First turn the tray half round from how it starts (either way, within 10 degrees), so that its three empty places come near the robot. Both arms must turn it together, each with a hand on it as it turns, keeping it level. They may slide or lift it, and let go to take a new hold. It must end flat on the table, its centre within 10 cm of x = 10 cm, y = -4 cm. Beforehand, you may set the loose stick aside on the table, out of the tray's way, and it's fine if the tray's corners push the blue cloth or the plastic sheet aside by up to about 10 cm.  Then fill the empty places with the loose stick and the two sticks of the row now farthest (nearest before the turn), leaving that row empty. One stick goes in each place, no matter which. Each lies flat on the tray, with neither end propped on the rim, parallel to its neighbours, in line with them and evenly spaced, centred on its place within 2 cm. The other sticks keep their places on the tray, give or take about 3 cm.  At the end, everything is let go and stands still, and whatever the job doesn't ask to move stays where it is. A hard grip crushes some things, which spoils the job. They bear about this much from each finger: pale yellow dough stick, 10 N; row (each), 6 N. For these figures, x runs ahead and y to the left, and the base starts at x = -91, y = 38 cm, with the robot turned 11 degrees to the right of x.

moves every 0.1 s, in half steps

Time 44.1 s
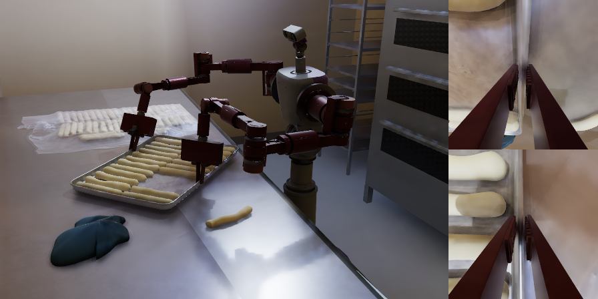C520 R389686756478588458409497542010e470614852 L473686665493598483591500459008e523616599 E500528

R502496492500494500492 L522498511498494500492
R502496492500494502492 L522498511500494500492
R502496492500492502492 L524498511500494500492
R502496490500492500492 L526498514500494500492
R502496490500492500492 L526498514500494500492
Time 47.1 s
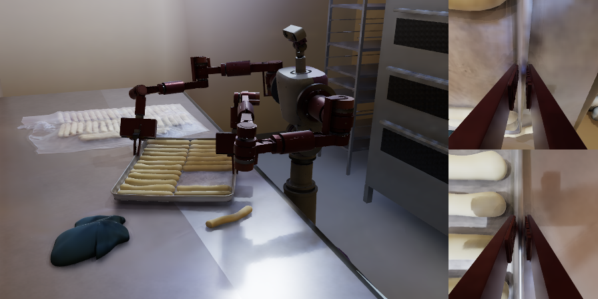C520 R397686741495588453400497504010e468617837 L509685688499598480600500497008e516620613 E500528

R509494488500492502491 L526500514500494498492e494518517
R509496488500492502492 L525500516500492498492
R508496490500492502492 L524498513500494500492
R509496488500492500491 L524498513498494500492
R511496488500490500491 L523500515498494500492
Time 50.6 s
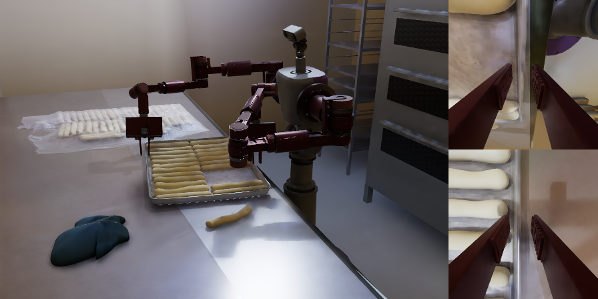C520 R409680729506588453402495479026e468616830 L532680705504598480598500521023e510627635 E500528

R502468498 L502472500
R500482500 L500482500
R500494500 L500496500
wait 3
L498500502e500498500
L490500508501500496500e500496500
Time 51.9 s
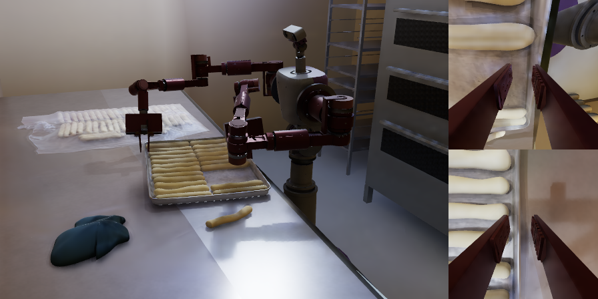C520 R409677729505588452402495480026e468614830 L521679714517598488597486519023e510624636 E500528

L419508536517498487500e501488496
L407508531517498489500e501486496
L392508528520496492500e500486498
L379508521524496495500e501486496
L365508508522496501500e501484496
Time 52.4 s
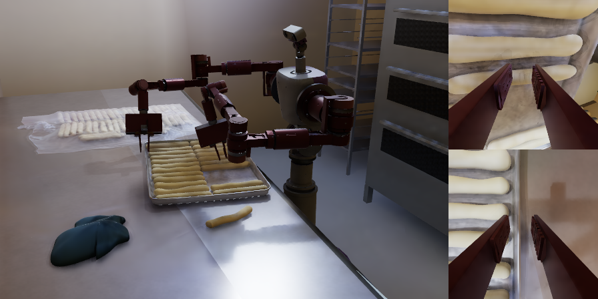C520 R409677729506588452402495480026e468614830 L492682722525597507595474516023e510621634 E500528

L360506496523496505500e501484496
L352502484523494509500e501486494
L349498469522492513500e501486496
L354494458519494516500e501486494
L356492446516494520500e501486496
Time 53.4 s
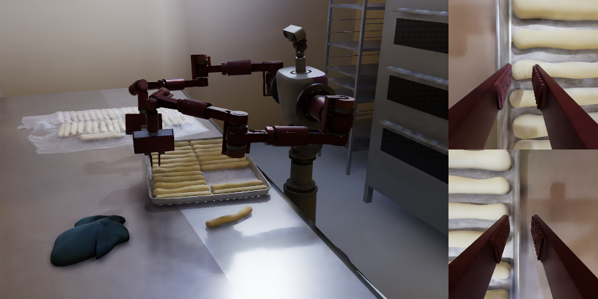C520 R409677729506588452402495480026e469614830 L423680697494593536598499518023e510616633 E500528

L450488458501496513500e501494496
L473492476501498506500e502496502
L490494492e502496502
L498496500
hold
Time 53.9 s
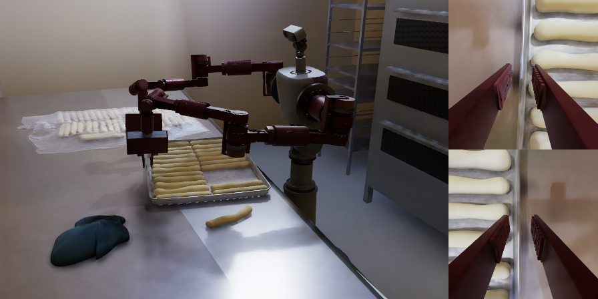C520 R409677729506588452402495480026e469614829 L418679692490593536598503520023e510615632 E500528

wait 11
R507496495e501496494
R526492483503498497500e502494490
R552488466505496495500e502492480
R578484451508494493500e503486476
R602482446512494490500e504482470
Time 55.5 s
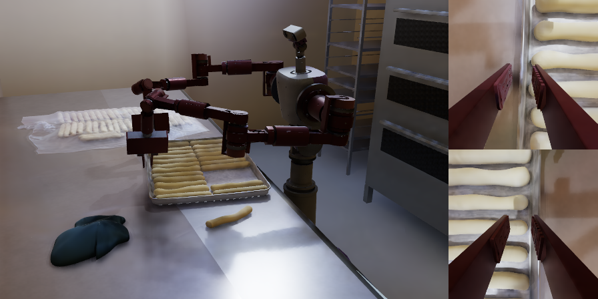C520 R422675722511589457403502478026e469612826 L418679692490593536598503520023e510615632 E500528

R623480445514494491500e505480466
R640482449518492492500e506478464
R653488457522492493500e509476459
R664492468524494495500e509474457
R669494486527494498500e511474457
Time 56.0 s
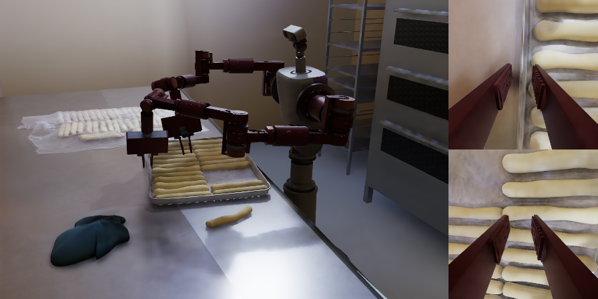C520 R463672710521595476404514475026e471606816 L418678692490593536598503520023e510615632 E500528

R667500504531494501500e515472452
R659504520532496505500e516472452
R648508536531496509500e518472453
R635510548530496513500e518472455
R616512560530498515500e520474457
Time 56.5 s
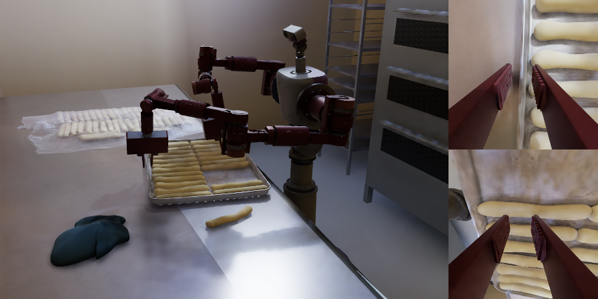C520 R500674717516599502404516478026e474600805 L418678692490593536598503520023e510615632 E500528

R601512565527498518500e519476459
R584512567524498520500e520478463
R564510563520500519500e519480467
R549506558517500518500e516484473
R536504549513498515500e513486478
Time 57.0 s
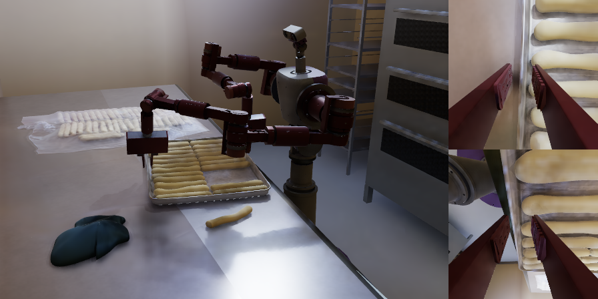C520 R521677735500597524402505481026e479595796 L418678692490593536598503520023e510615632 E500528

R523504536508498512500e509490486
R512502519505498507500e506494493
R505500507e503496497
hold
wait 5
R497510505 L498508500
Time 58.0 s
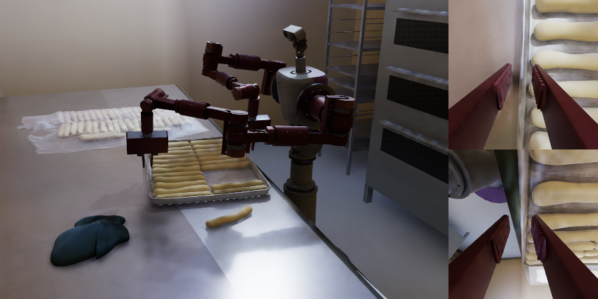C520 R525678740494596528402500480026e480594794 L418678692489593536598503520023e510615632 E500528

R494518509 L498516502
R494518511500498500500 L497518503
R496516509 L497516503
R497516503 L500514502
R500518500 L500514500
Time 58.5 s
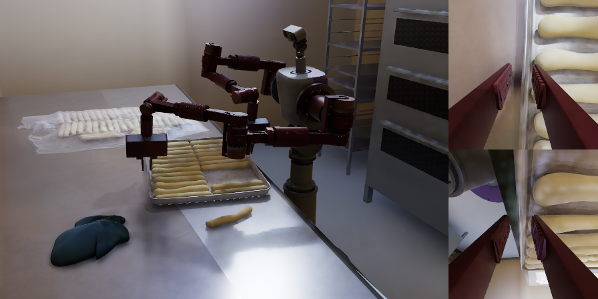C520 R524683742494596528402500479026e479596795 L417682693489592536598504521023e510617633 E500528

R500516500 L500514498
R500514500e496522499 L500514498
R500512500e496524499 L500510500
R500510500 L500508500
R500510500 L500508500
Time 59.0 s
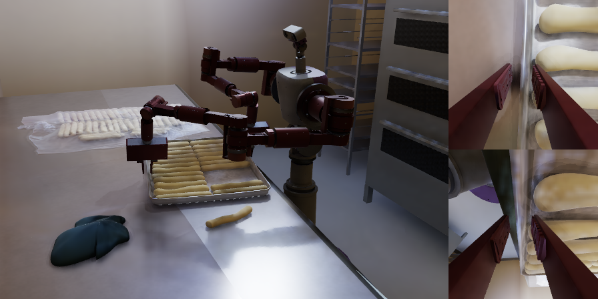C520 R524687742494596528402500479026e478600795 L417686693489592536598504520023e510619633 E500528

R500508500 L500508500
R500506500 L500506500
R500504498500498500475 L500500498500502502476
R500500498500498500475 L500498500500502502476
R500498500500498502492 L498498500500500500491
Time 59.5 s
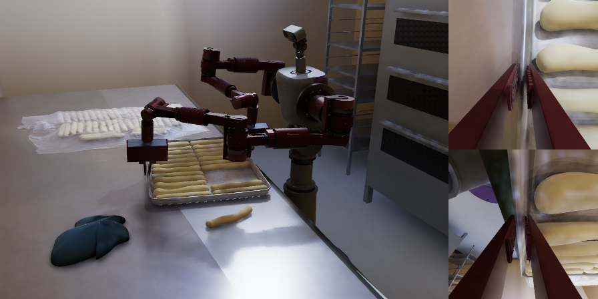C520 R524688742494596528402500480009e478601795 L417687693489593536598504520010e510619633 E500528

R500500500498498500492 L498498500500502500491
R500500500498498500492e497508503 L500498500500502500491
R500486500 L500484500
R500476498 L500472498
R498476500 L498472498
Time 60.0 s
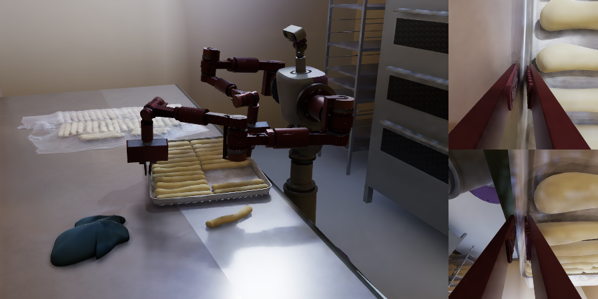C520 R524686742494596527402499479009e478601795 L418687692490593535598502521010e510619633 E500528

R498486502 L498486500
R500494502 L498492502
L498494502
L498494500
L500494502
L498494502
L498496500
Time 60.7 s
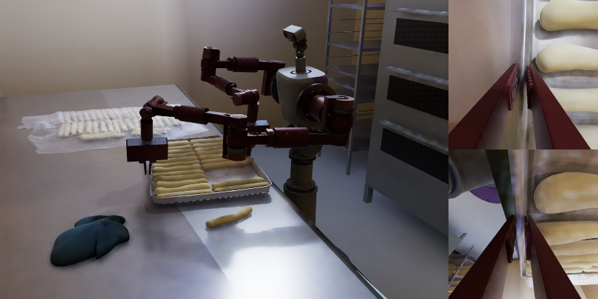C520 R524685742493596527402499479009e478600795 L418686692491593535598502521010e510618633 E500528

L500496500
L500496500
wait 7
R489500506500496500492 L499496487500494502491
R477500511500492500492 L499496477500490502491
R475500513500488500492 L498498473500488500490
R475500513500488500492 L498498473500488498490
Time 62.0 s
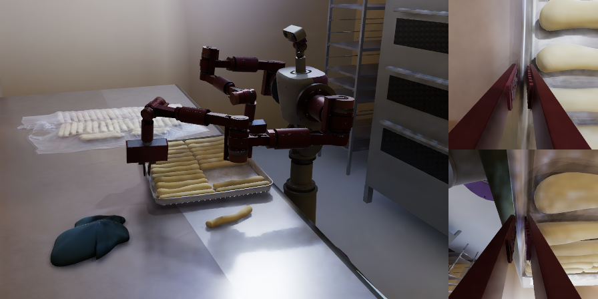C520 R520685744492596527404500472009e477599799 L417686687488593535596503526010e511618628 E500528

R475498513500490502492 L498496473500488500490
R475498513500490502492 L496496472500488500490
R479498510500492500492 L497498477500490500490
R479500510500492500492 L500498480500490500490
R477500511500490502492 L501496476500488500490
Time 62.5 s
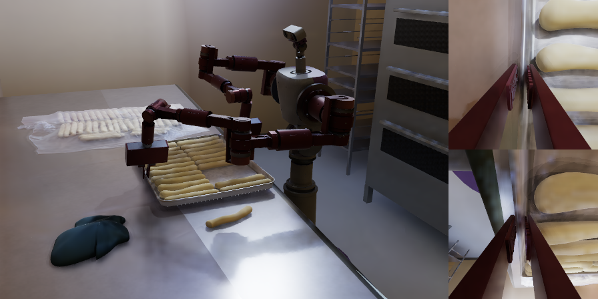C520 R514685747489596526407499463009e475599804 L417686681485593533594503535010e513618622 E500528

R475498513500490502492 L502496474500488500490
R473498512500490500492e493506523 L502496474500488500490
R473500512500490500492e493508523 L502498474500488500490
R475500511500490500492 L502498474500488500490
R482498508500492502492 L502496480500490500490
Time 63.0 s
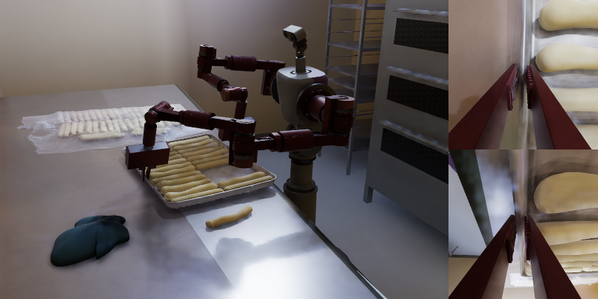C520 R507685751486596525411499454009e473599810 L418686675482593532590503544010e515618615 E500528

R480498508500492502492 L504496480500490500490
R475500511500490500492 L505496479500488500490
R473500511500488500492 L505496477500486500490
R473498511500490500492 L505498477500488500490
R473498511500490502492 L505498477500488500490
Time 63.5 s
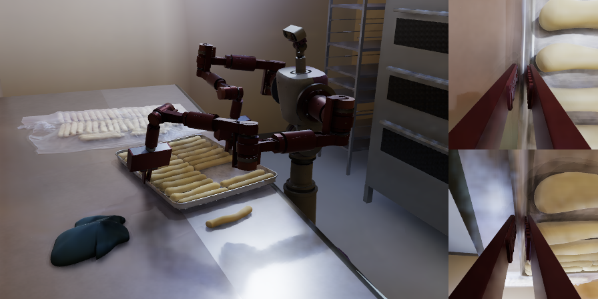C520 R501685753484596524416499446009e472598815 L419686669479593530585503553010e518617609 E500528

R473498511500490502492 L507496477500488500490
R480498508500492500492 L506496481500490500490
R480500508500492500492 L506496483500490500490
R476500509500492502492 L508496481500488500490
R474498509500490502492 L511498480500488500490
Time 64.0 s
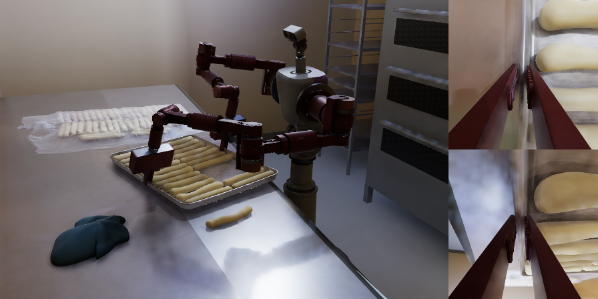C520 R495685756482596522421500438009e471597820 L422686665476593527580502560010e521617603 E500528

R474498509500488500492 L511498480500488500490
R471498510500488500492 L509496479500486500490
R471498510500490502492 L509496479500486500490
R480498506500494502492 L507496485500490502490
R481500504500492500492 L509496486500490502490
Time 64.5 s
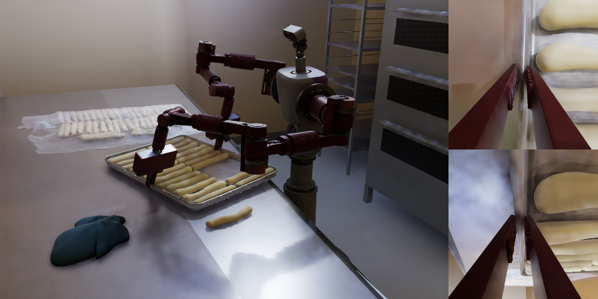C520 R489685759480596521428500431009e471597825 L424686660474593524573503568010e524616598 E500528

R474500507498490500492 L512496482500488500490
R472498508500488502492 L512496482502488500490
R472498506500490502492 L512496482502488500490
R472498506500490500492 L514498483500488500490
R472498508500488500492 L514498483500486500490
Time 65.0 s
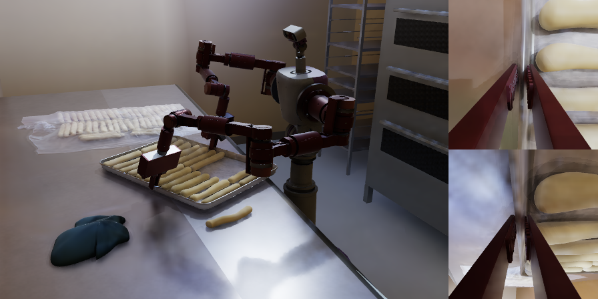C520 R483685760479596519434500424009e470596830 L428686657472593522567502574010e527616593 E500528

R480498506500492502492 L507496487500490500490
R481498504500492502492 L508496490500490500490
R474498505500490500492 L513496488500488502490
R471498504500488500492 L515496487500488500490
R471498504498488502492 L516496485500488500490
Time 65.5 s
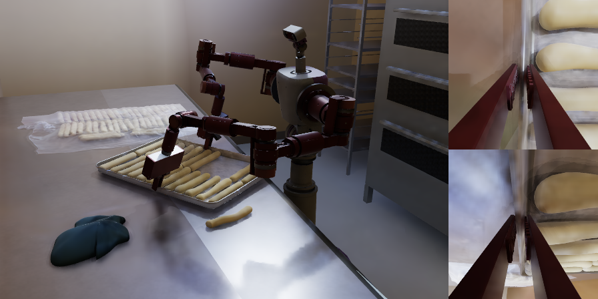C520 R476685762477596516443500418009e471596836 L432686653470593519559503581010e531615589 E500528

R472498506500488502492 L516496485500486502490
R472498506500490500492 L516496485500486500490
R481498502500494500492 L510496490500492500490
R479498502500492502492 L510496492500492502490
R472498504500490502492 L514496491500488502490
